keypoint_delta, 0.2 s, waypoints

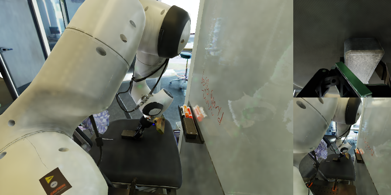R -62 593 667, -51 86 9, -18 0 -98, 51. Camera 583, 1 45 89, 100 -1 0

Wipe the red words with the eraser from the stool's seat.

R501497499495502458509502538
